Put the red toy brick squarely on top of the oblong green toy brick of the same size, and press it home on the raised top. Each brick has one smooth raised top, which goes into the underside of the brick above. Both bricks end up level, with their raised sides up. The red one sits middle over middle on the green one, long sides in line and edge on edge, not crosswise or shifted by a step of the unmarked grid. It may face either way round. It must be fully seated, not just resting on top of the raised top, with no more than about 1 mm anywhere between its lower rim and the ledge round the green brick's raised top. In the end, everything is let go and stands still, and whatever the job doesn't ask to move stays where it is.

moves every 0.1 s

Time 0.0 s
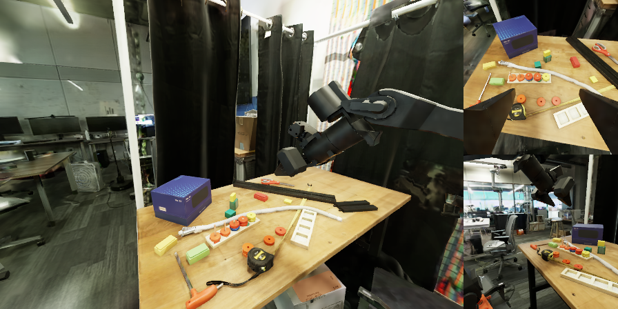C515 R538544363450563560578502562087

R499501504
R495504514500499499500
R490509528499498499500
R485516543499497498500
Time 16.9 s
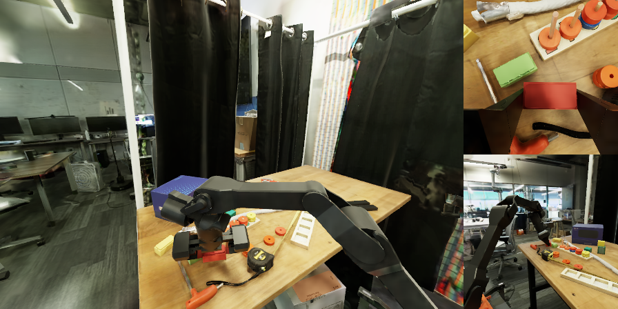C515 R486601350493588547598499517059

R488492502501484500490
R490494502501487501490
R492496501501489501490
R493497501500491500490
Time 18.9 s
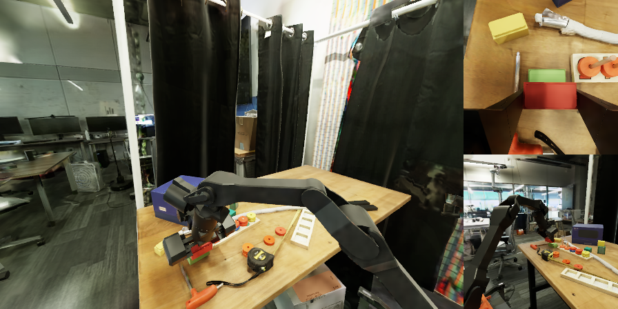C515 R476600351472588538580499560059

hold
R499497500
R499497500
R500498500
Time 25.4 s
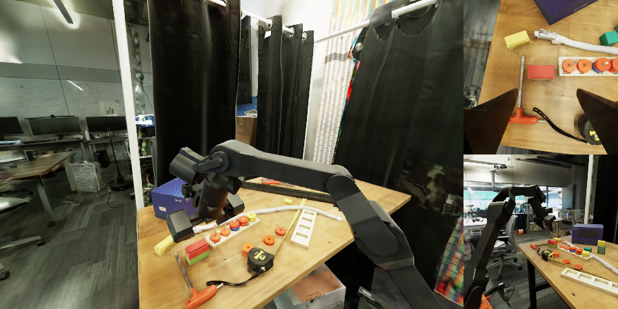C515 R481581348470587538579501561080

hold
hold
hold
hold
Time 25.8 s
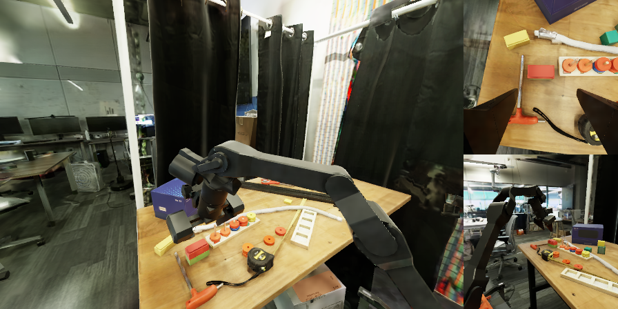C515 R481581348470587538579501561080

hold
hold
hold
hold
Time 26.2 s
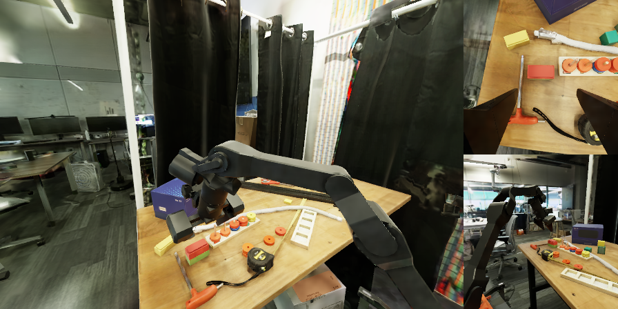C515 R481581348470587538579501561080

hold
hold
hold
hold
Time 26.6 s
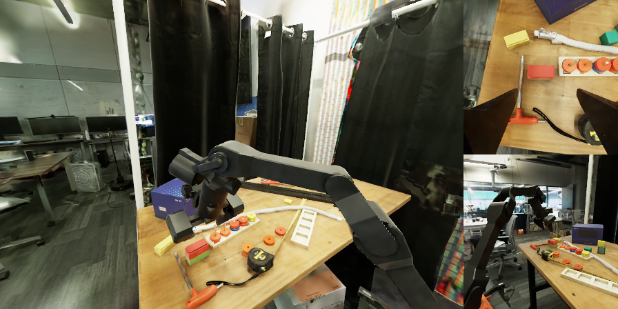C515 R481581348470587538579501561080

done
